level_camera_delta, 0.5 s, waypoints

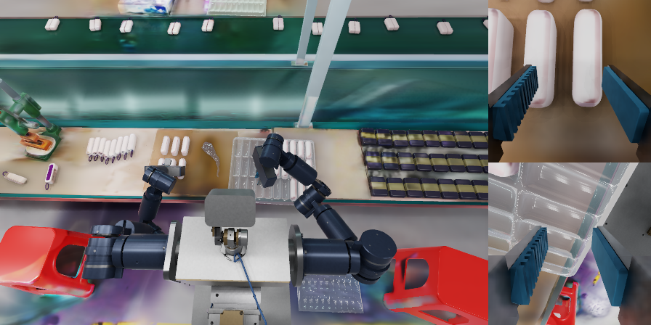R 42 1104 497, -17 98 -5, 28 0 -96, 31. L -369 1157 582, 2 86 51, 100 0 -3, 46. Camera 1243, -2 88 47, 100 2 0

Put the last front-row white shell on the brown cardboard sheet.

R500500500500499500499 L458478502500500501499
